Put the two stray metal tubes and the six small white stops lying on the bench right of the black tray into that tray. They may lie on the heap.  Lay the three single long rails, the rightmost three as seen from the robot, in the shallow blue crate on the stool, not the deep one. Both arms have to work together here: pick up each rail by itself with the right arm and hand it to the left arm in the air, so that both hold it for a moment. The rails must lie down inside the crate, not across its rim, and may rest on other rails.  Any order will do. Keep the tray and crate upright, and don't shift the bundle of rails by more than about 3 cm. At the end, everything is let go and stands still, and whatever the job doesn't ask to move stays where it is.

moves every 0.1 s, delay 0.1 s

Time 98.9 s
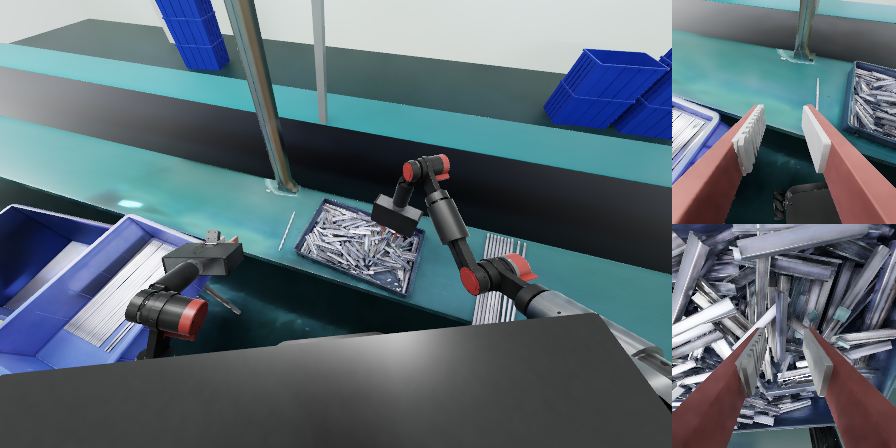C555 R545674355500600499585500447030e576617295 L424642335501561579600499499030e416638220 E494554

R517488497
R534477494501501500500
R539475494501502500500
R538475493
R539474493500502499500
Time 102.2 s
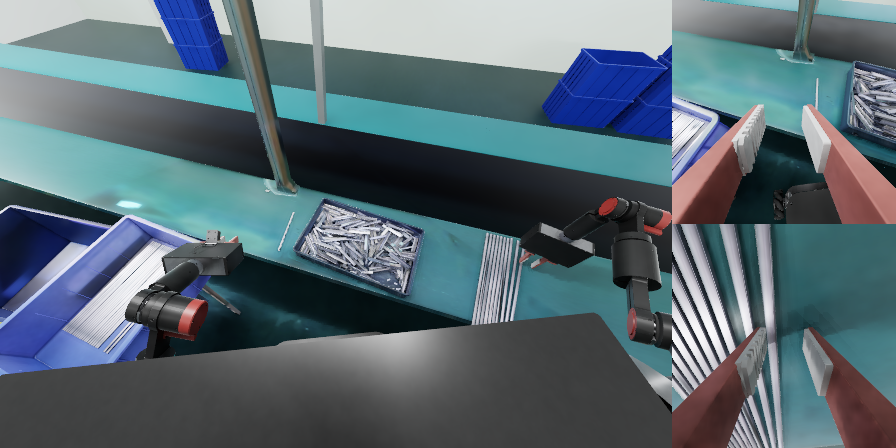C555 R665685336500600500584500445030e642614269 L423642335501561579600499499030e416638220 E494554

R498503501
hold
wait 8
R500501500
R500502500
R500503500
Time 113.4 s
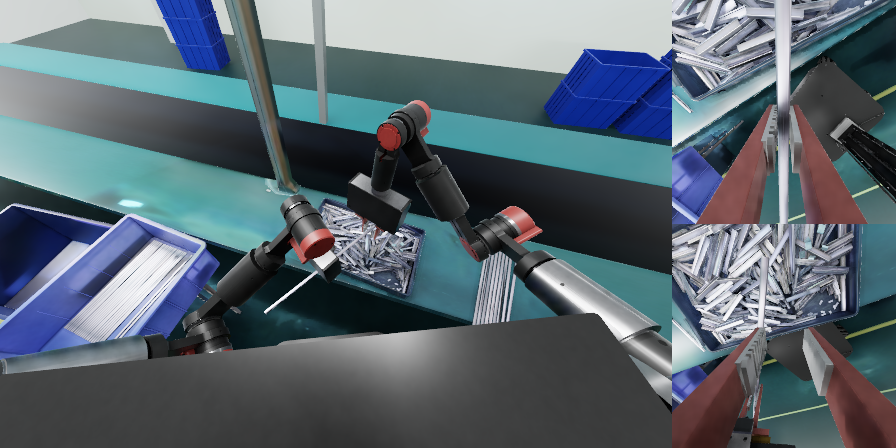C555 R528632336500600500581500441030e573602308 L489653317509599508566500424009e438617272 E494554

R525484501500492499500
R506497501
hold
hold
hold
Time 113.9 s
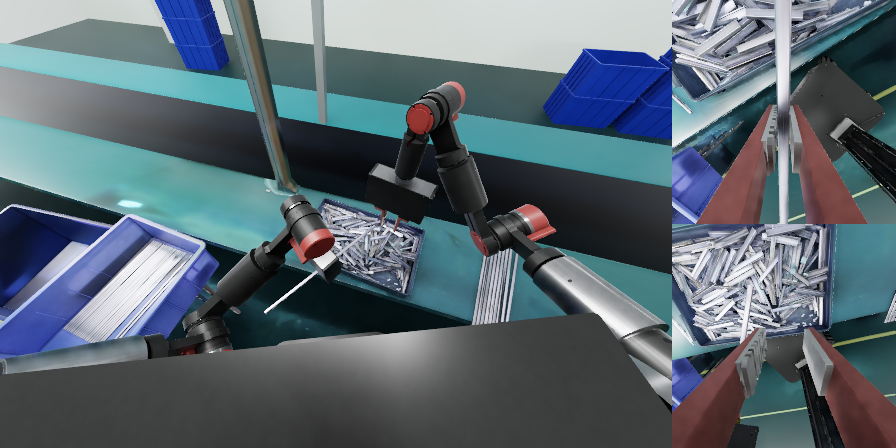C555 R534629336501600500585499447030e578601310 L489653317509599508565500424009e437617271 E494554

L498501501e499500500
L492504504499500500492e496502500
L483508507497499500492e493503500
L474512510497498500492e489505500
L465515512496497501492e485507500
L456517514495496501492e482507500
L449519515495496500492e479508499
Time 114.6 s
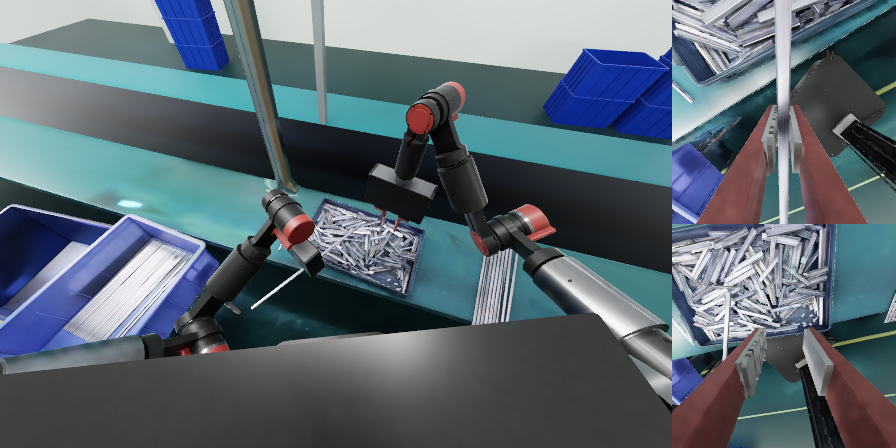C555 R534629336501600500585499447030e578601310 L473660322509600501568495427008e431620271 E494554

L441521515496495500492e476509498
L433520514496494500492e474509497
L427519511496494500492e473508497
L422518509497493499492e471507497
L418516505498493499492e470506496
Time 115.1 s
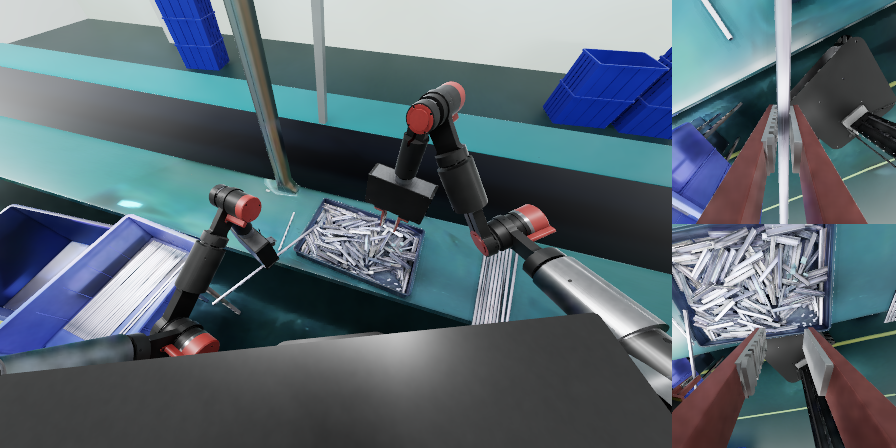C555 R534629336501600500585499447030e577601310 L436671329510599495575489435009e417624270 E494554

L414514500498492500492e471505495
L413510495499492500492e471504495
L412506491501492500492e470503494
L413503486502492500492e471502493
L416500482502491501492e473501493
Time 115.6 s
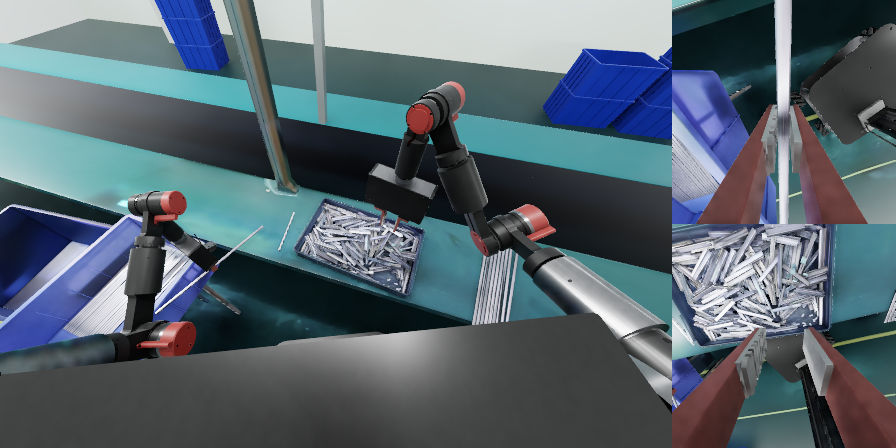C555 R534629336501600500585499447030e577601310 L390676326512599496583488445009e402626267 E494554

L421498478503491501492e474500494
L427495476504493501492e477499493
L432493474504493502492e478498494
L439492473504493502492e480498494
L446491473504494502492e482498494
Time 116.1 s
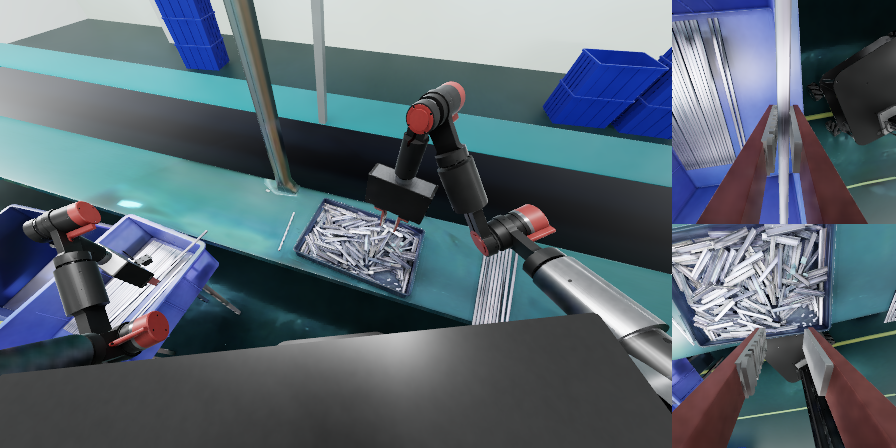C555 R534629336501600500585499447030e577601310 L351674313510599504590493457009e389626264 E494554

L455491476504495503492e485498495
L463492478503496502492e488498496
L472494482502497501492e490498497
L481495488502497501492e493499497
L489497492e497500498
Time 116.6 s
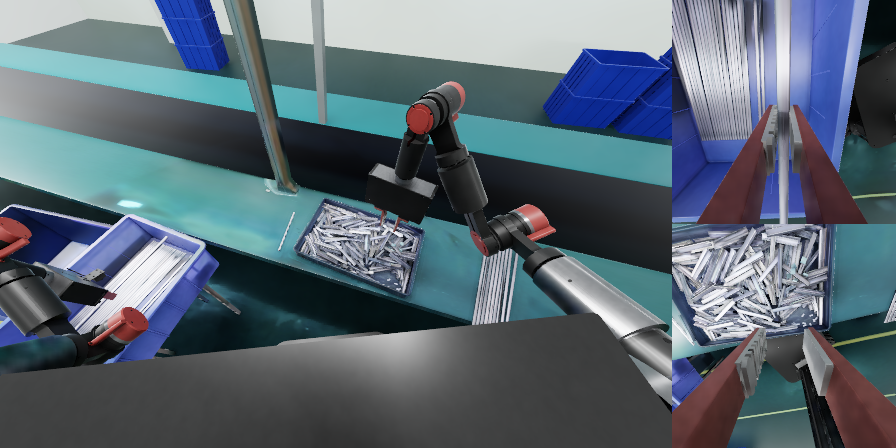C555 R534629336501600500585499447030e577601310 L332670303506599510593499463009e383625262 E494554

L496499497e500500500
hold
hold
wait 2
L499503501e502501499
L497514504e502502497
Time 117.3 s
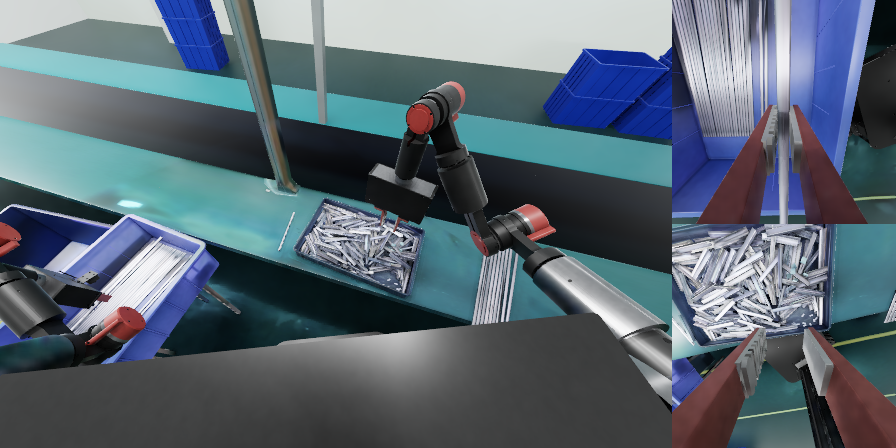C555 R534629336501600500585499447030e577601310 L331670302506599511593499464009e382625262 E494554

L495527506e502503495
L494539507500501501492e503504494
L495548507e503505493
L497554504e502504492
L500558500e502504492
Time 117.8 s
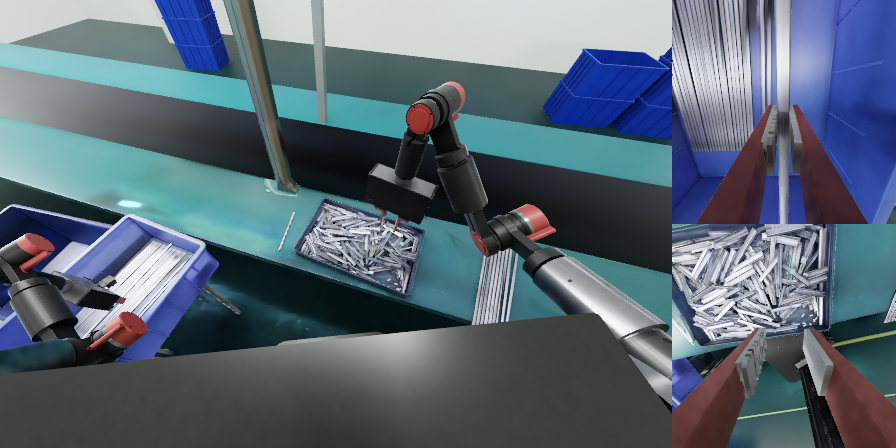C555 R534629336501600500585499447030e577601310 L328692306504599511593500463009e383626259 E494554

L503557496e502504492
L504553494500499500492e501503493
L505544492e501503494
L505533492e501502496
L503520495e500501498
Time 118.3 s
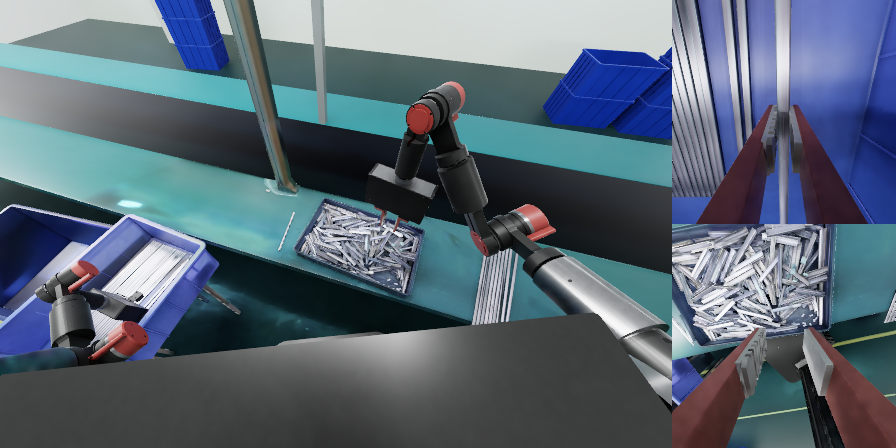C555 R534629336501600500585499447030e577601310 L330718303504599511593500464009e384628256 E494554

L501507498e500500499
hold
hold
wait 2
L500501500
L500503500
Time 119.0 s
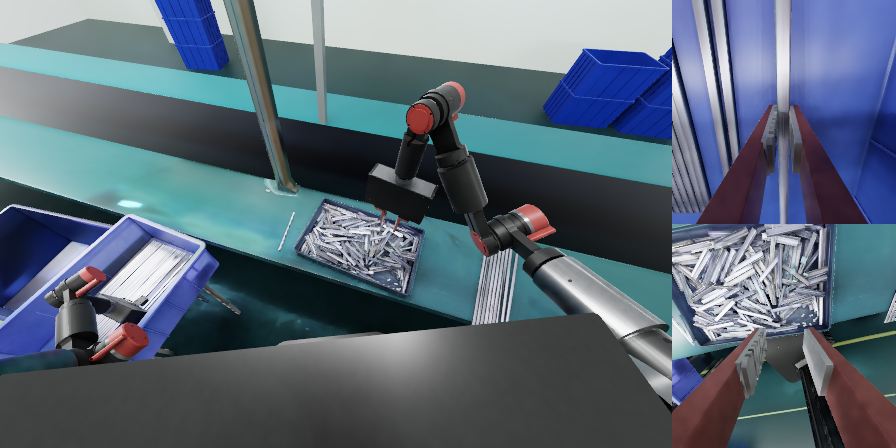C555 R534629336501600500585499447030e577601310 L331720302504599511593500464009e384628255 E494554

L500503500
L501504500
L500504500
L500504500
L500503501
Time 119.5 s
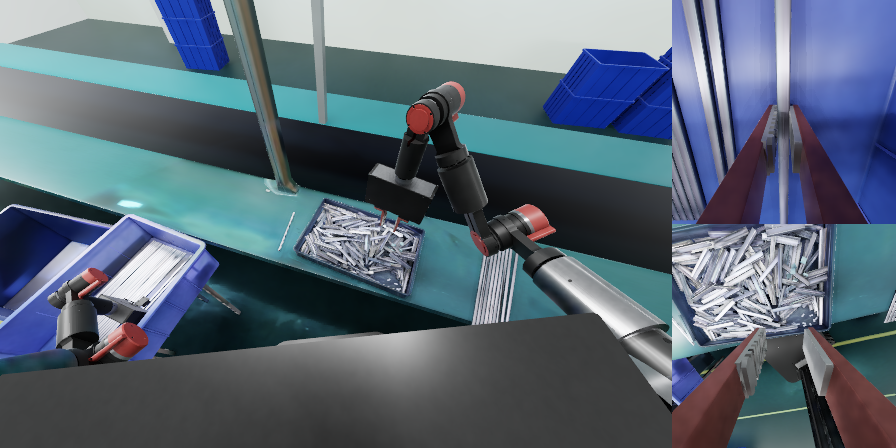C555 R534629336501600500585499447030e577601310 L331722302505599511593500464009e383628255 E494554

L500503501
L500503500
L500504500
L500504500
L500503500
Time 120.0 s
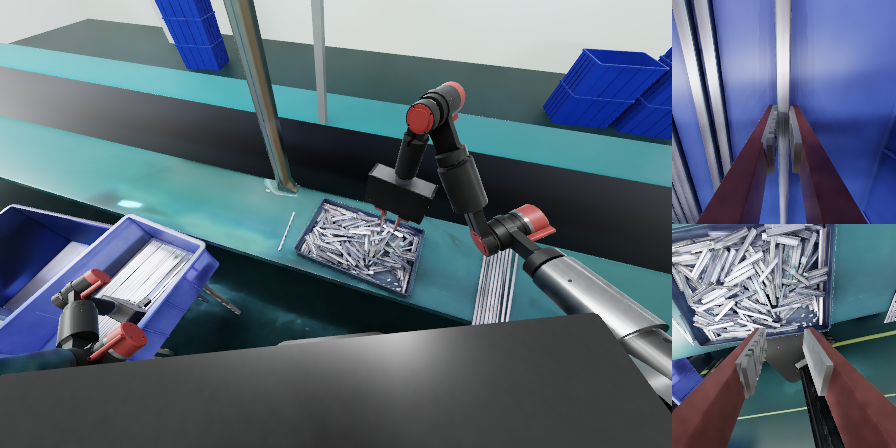C555 R534629336501600500585499447030e577601310 L331724302505599511593500464009e383628255 E494554

L500503500
L500500500
L500500500
L501500499
hold
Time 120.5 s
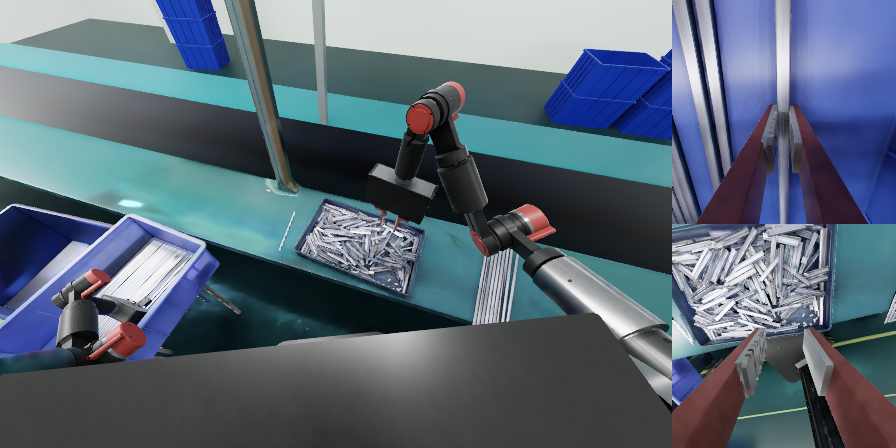C555 R534629336501600500585499447030e577601310 L331724303504599511593500464009e383628255 E494554

hold
L500500500500500500518
L500500500500500500518
L500500500500500500512
hold
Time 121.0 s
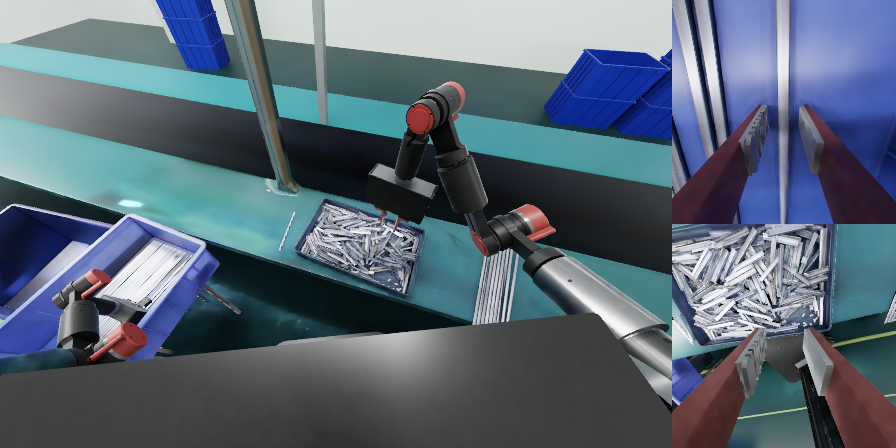C555 R534629336501600500585499447030e577601310 L331724303504599511593500464026e384628255 E494554

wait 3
L500479500
L500459500
L501455500
L501455500500501499500
L501455500500504499500
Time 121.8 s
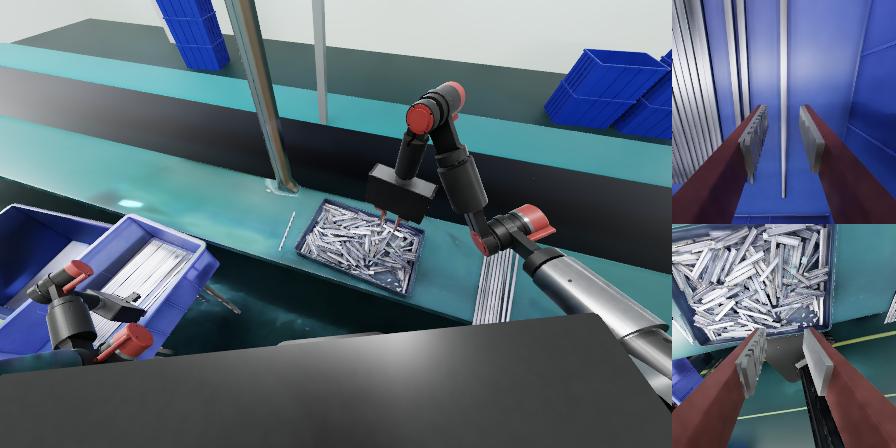C555 R534629336501600500585499447030e577601310 L331706302505599511593499463026e386629255 E494554

L500454501500506500500
L500455500500508500500
L500453500500510500500
L500455500500513500500
L500455500500514500500
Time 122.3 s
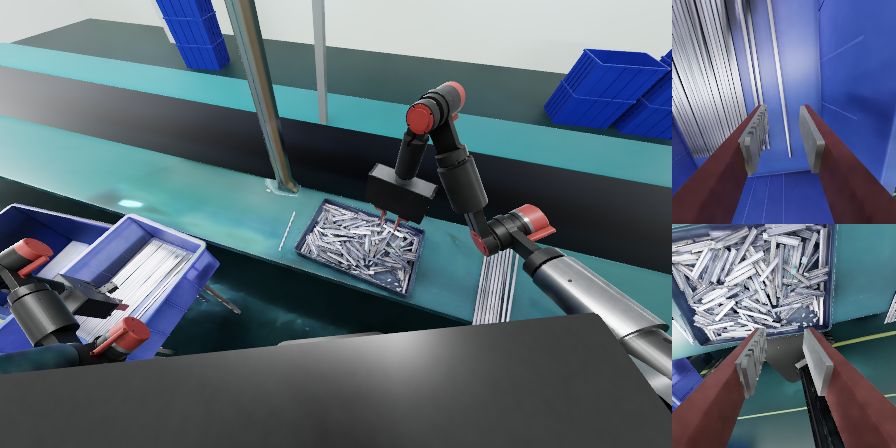C555 R534629336501600500585499447030e577601310 L331681302507599510585499447026e383627258 E494554

L500475500500508500500
L500495500
hold
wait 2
R502503502499500501500e503502500
R509510506498500502500e511505499
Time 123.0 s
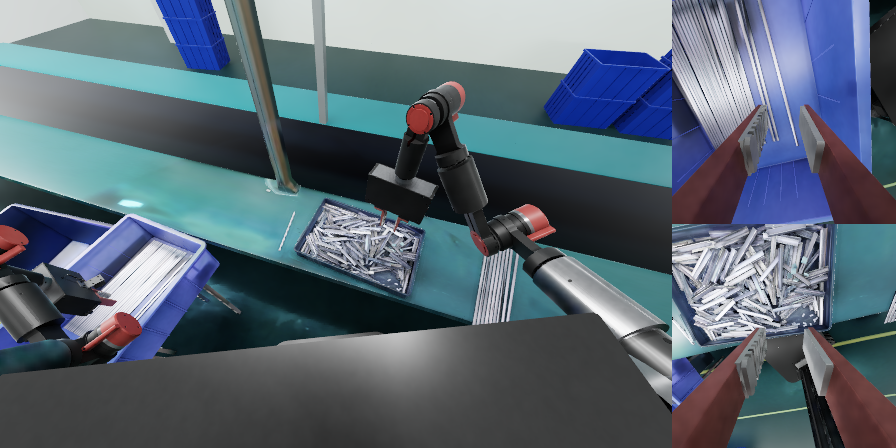C555 R534629337500600499585500448030e580602309 L331674302507599510581500441026e380625259 E494554

R520520512497499503500e521510497
R531530517496499503500e531514494
R542539520495500504500e539516491
R554545521495500505500e547517487
R565550519496500505500e552517482
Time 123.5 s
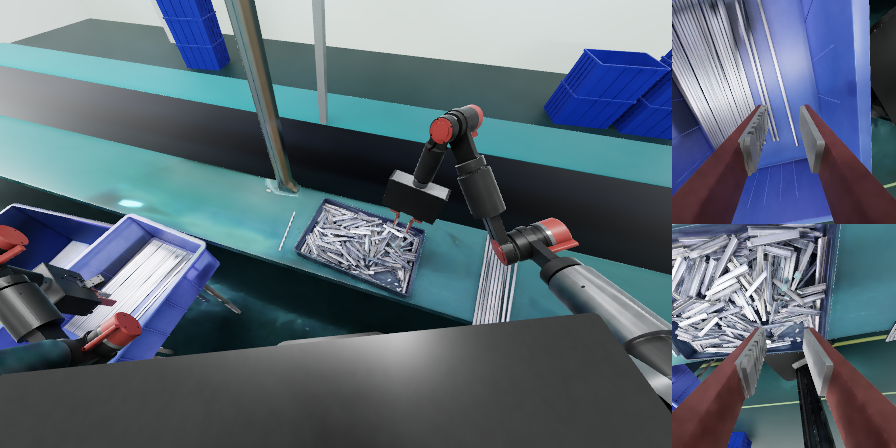C555 R553646346492599492586502450030e596608304 L331674302507599510581500441026e380625259 E494554

R577553515498501504500e556515476
R590553511499502503500e559512471
R598551504500501502500e558508467
R605546498502502499500e557503464
R606538491503502497500e552498462
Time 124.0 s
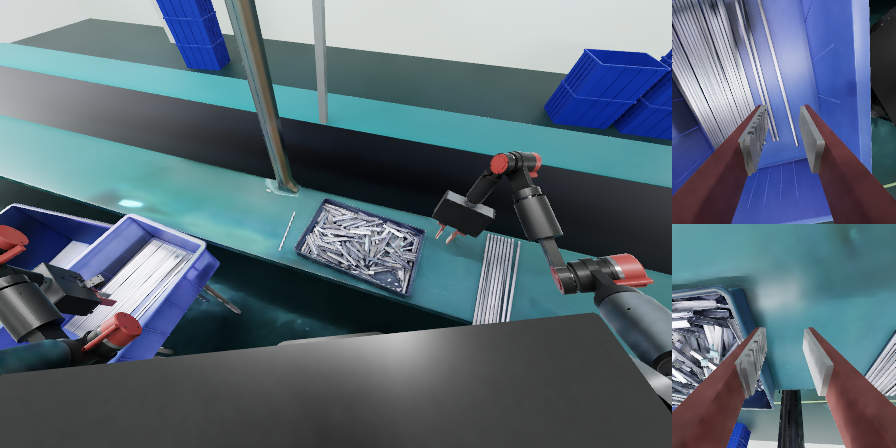C555 R601674350487599492586507449030e625613290 L331674302507599510581500441026e380625260 E494554

R606530485504502496500e548494462
R600522481504501495500e542491464
R592514479503501494500e535489468
R575507481503501494500e527489475
R557503485502500495500e520491481
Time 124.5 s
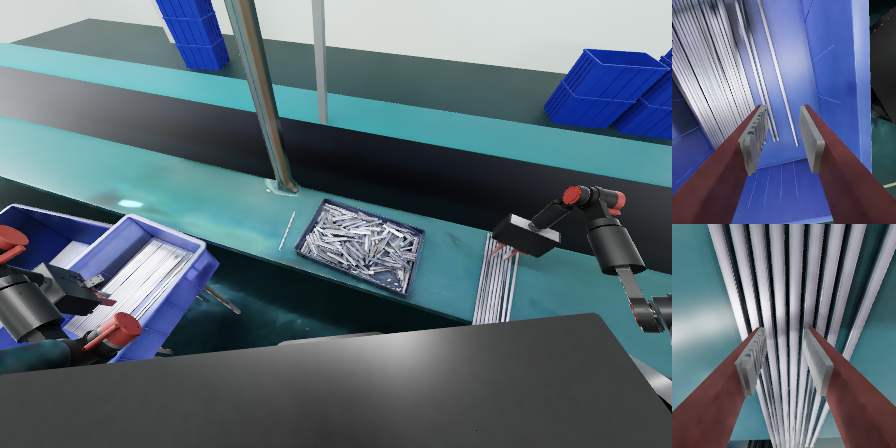C555 R651685341497600499586502449030e645610273 L331674302507599510581500441026e380625260 E494554

R532501491501500497500e510494490
R512499496e504498495
R502500499
hold
hold
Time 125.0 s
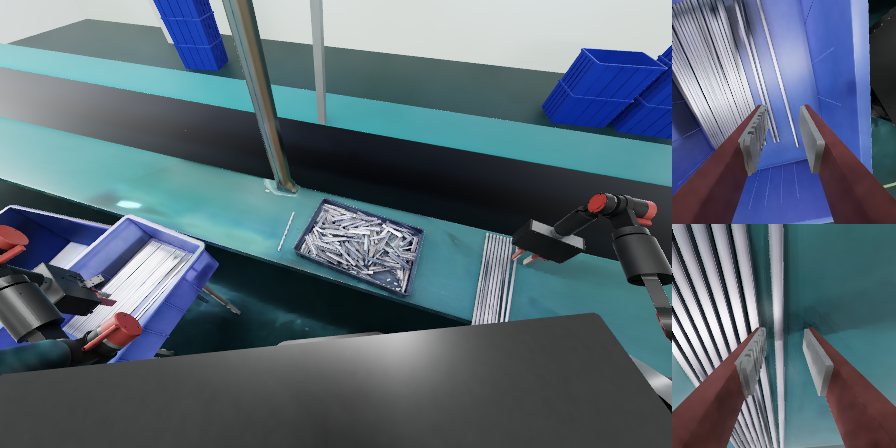C555 R660685338499600500586500449030e649608269 L331674302507599510581500441026e380625260 E494554

hold
R500501500
R500503500
R500503500500499499500
R500502500
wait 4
R500500500500500500490
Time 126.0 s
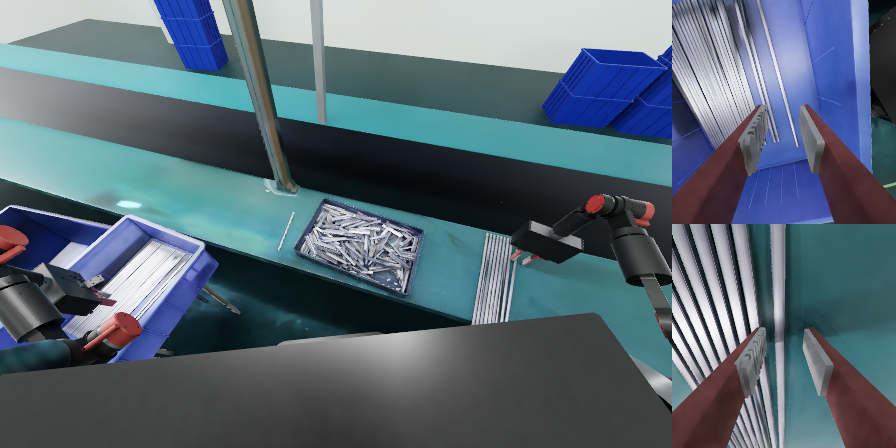C555 R659686339500600500586500449030e649608269 L331674302507599510581500441026e380625260 E494554

R499500500500500500490
R500500500500500500495
hold
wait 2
R500502500
R500503500
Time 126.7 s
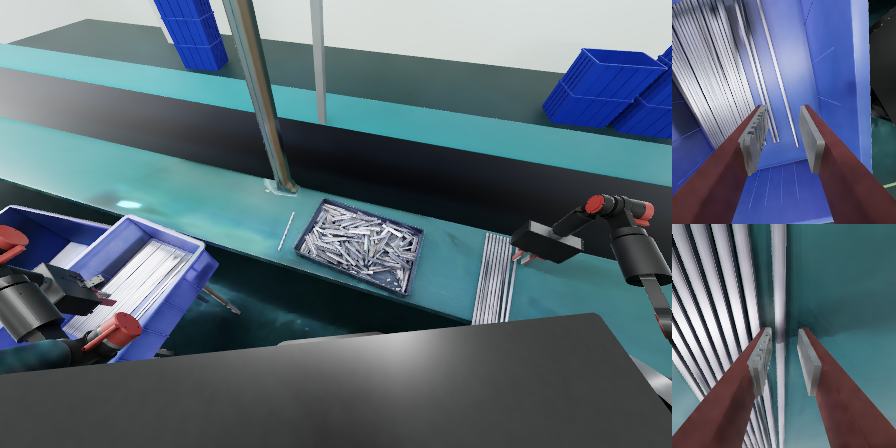C555 R659686339500600500586500449021e649608269 L331674302507599510581500441026e380625260 E494554

R500503500
R500503500
R500503500
R500503500
R500500500
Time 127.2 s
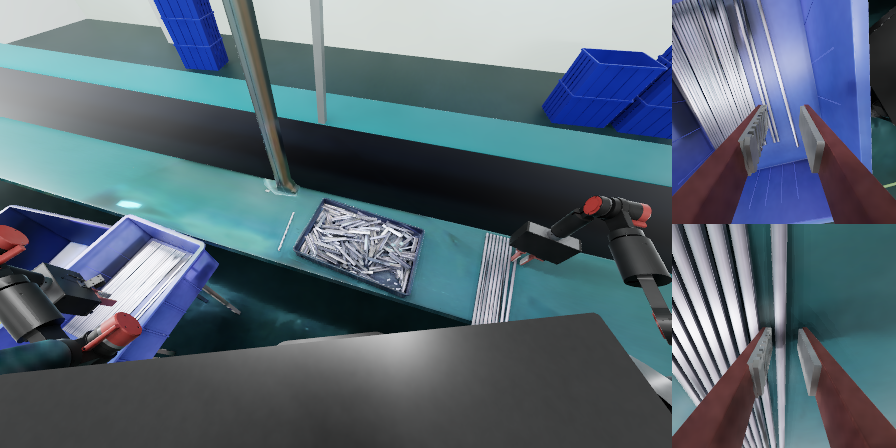C555 R659687339500600500586500449021e649608269 L331674302507599510581500441026e380625260 E494554

R500500500
R500500500
R500499500
hold
R501500498
R503501497
R502501499500500500479
R501500500500500500479
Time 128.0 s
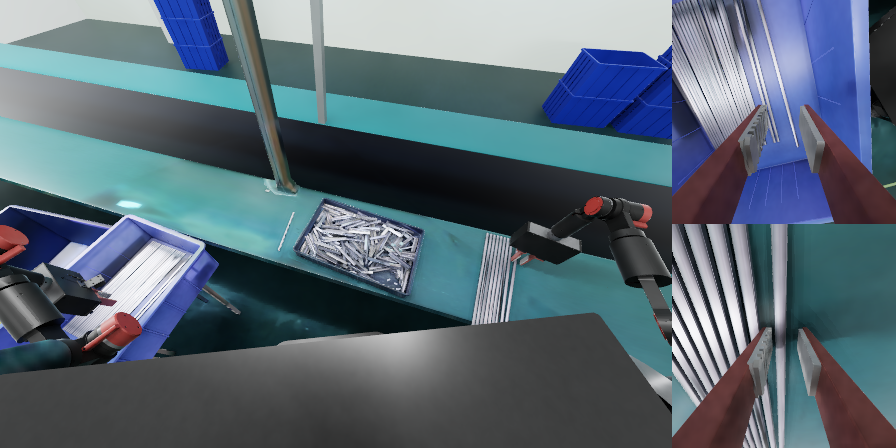C555 R660687338500600501586501449011e649608269 L331674302507599510581500441026e380625260 E494554

R501500499500500500489
R500500500500500500492
R500500500500500500493
R500500500500500500493
R487483500500503500492
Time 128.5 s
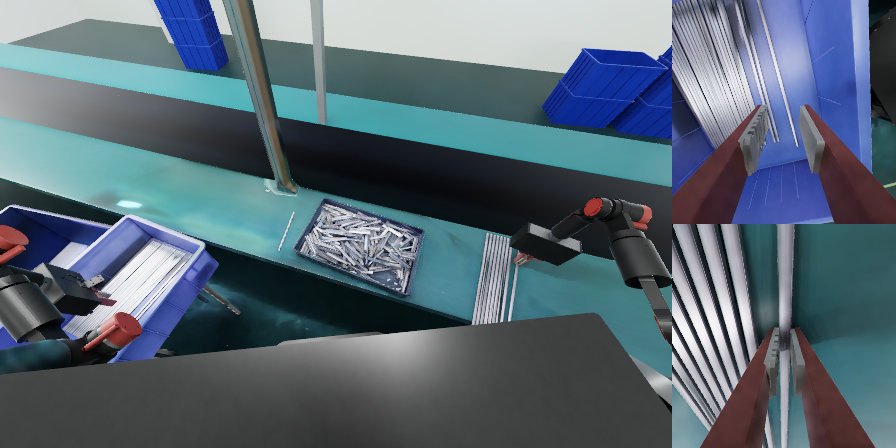C555 R660688338500600500586500449008e649608268 L331674302507599510581500441026e380625260 E494554

R474466500500507500492
R463465499500509500492
R458470498500511500493
R456471498500511501492
R457471499500511500492
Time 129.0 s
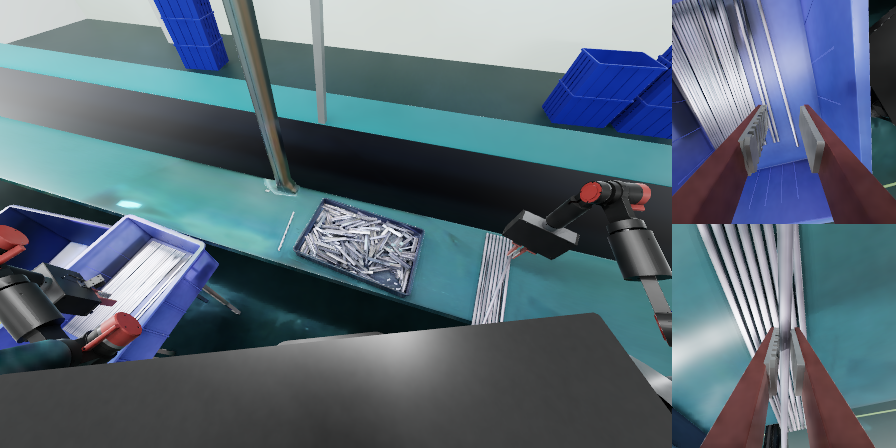C555 R641671337500600500575500434008e647609270 L331674302507599510581500441026e380625259 E494554

R457472499500511500492
R456471499500511500493
R475483500500506500493
R495496500
hold
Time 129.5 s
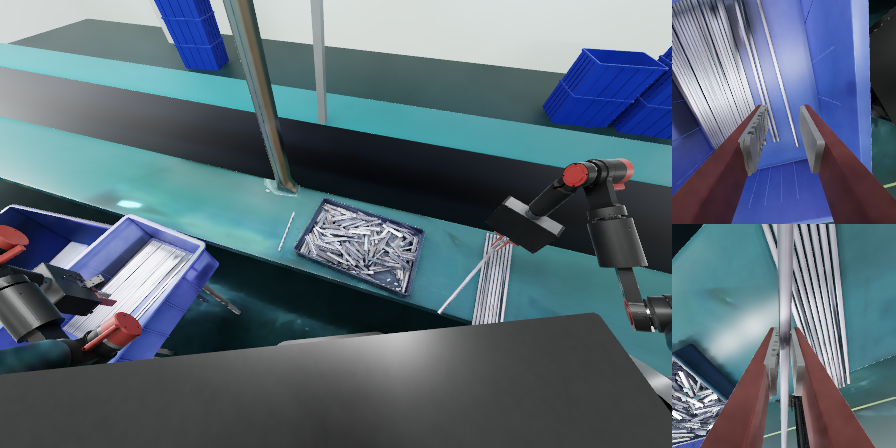C555 R624660338500600500565500424008e642611275 L331674302507599510581500441026e380625259 E494554

hold
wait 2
L502500502e501500501
L508501506e503500501
L517503512498501499500e506501502
L526506517497501498500e508501504
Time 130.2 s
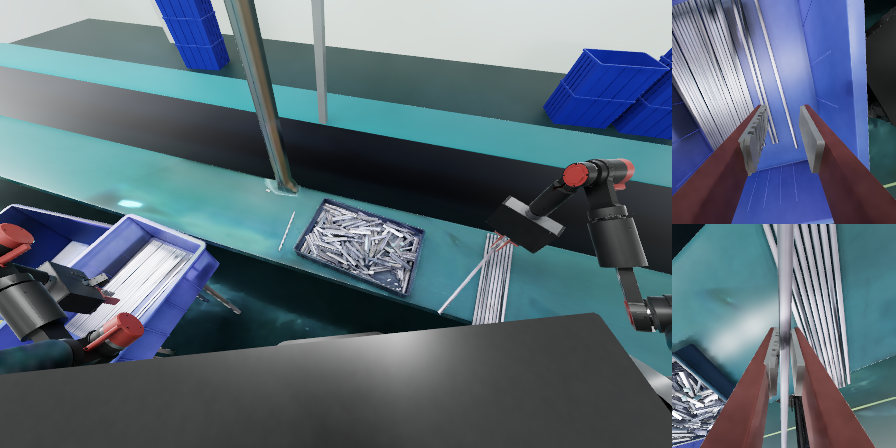C555 R624660337500600500565500424008e642611275 L335675304508599508580498440026e382625260 E494554

L535507521497502498500e511502505
L543506524496503498500e514502506
L551506527496503498500e516501507
L559506528496503498500e519502508
L567504527496504498500e521501509
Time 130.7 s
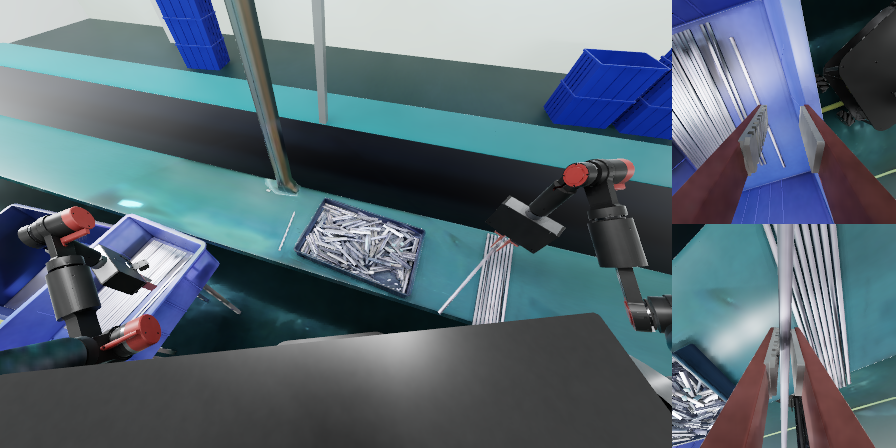C555 R624660337500600500565500424008e642611275 L360678318512599501578491438026e390626263 E494554

L574502527496504499500e523501509
L579500524497505499500e525500509
L583497520498505500500e526499509
L586494516498504500500e527498509
L588490512499505500500e528496510
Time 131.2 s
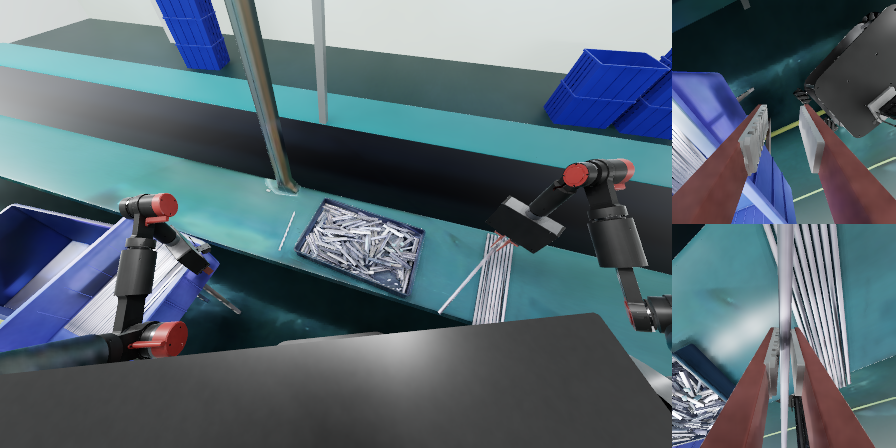C555 R624660337500600500565500424008e642611275 L403678329512599494573487433026e403626268 E494554

L588487507500505501500e530495509
L586485501501505501500e529495508
L585482496502504501500e529494507
L579480493503504501500e529493506
L574478489504504501500e528492505
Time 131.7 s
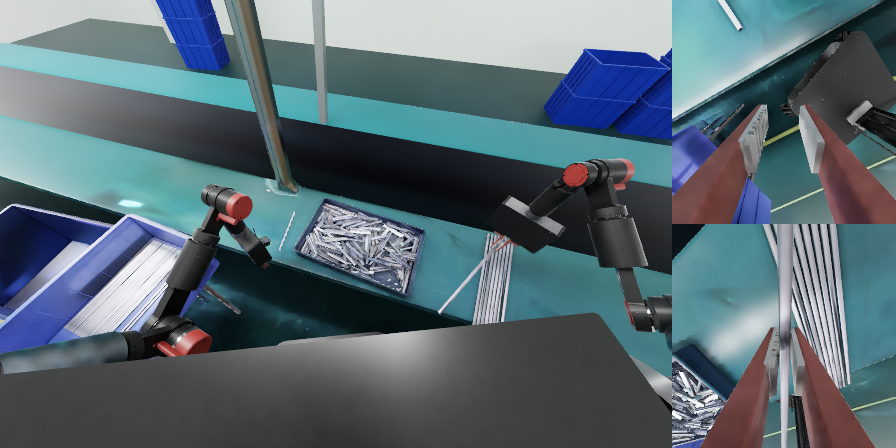C555 R624660337500600500565500424008e642611275 L449669329510599496569490428026e418622272 E494554

L567478486505503501500e526492504
L561479484505503500500e524491503
L553480484505502500500e522491503
L544482485504501500500e519491502
L537484486504501500500e517492502
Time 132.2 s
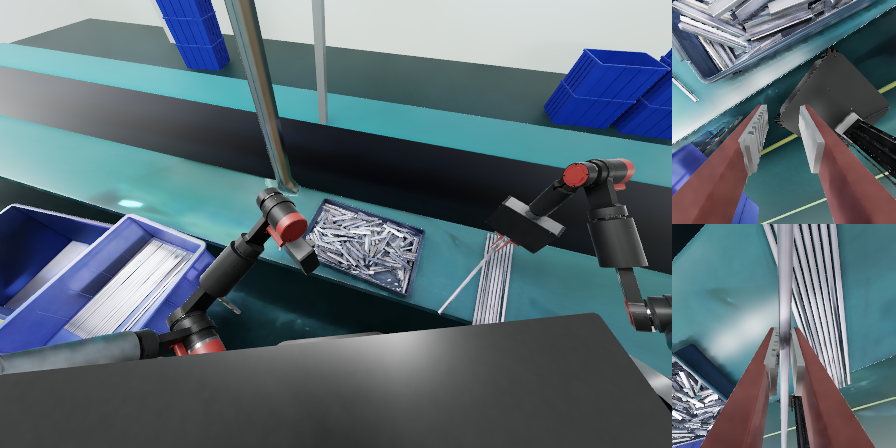C555 R624660337500600500565500424008e642611275 L480658321509599504566497425026e430618274 E494554

L528487488504501500500e513494501
L519490491e509495501
L512494495e506497501
L504498499e502499500
hold
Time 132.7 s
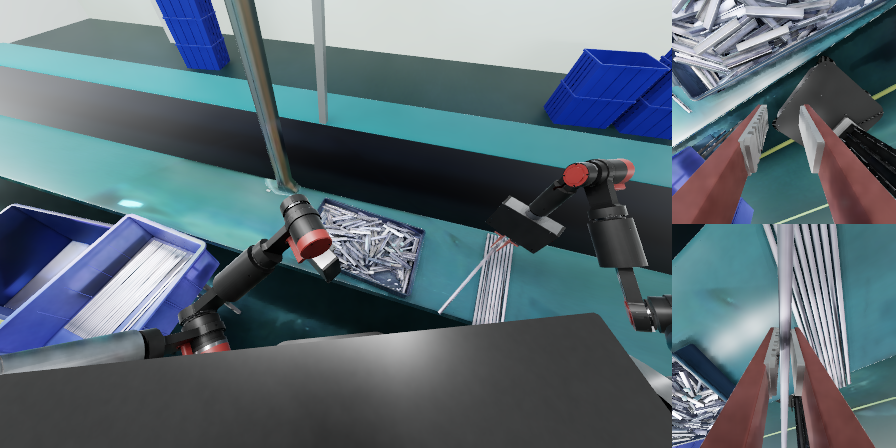C555 R624660337500600500565500424008e642612275 L489653317509599507565500424026e435616274 E494554

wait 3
R494502501e497501502
R480507505499501502492e489505508
R461512509498501504492e477509516
R441515512497501504492e466512522
R424516513497502504492e455513527
